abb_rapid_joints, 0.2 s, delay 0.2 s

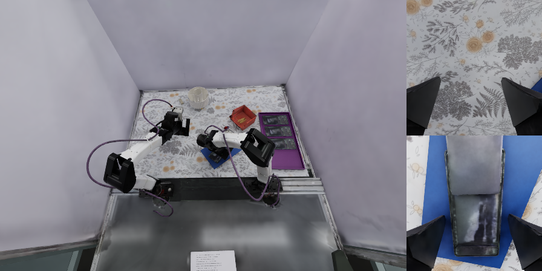R joints 55 108 68 -56 31 99, 224 -80 25, 39 -36 -85, -67 -74 1, 93. L joints -27 79 52 -17 -10 -9, 336 158 126, 70 -17 -69, -24 -97 0, 93. Camera -179 -20 952, 49 4 -87, -3 -100 -6
T_ROB_R: MoveAbsJ [55.5,107.8,68.0,-55.6,30.9,99.2], vmax, fine, tool0;
T_ROB_R: g_MoveTo 93.0;
T_ROB_L: MoveAbsJ [-27.4,79.1,52.1,-17.3,-9.5,-9.0], vmax, fine, tool0;
T_ROB_L: g_MoveTo 92.6;

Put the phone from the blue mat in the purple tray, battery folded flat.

T_ROB_R: MoveAbsJ [55.4,108.1,68.0,-55.1,30.5,99.5], vmax, fine, tool0;
T_ROB_R: g_MoveTo 92.9;
T_ROB_L: g_MoveTo 93.0;
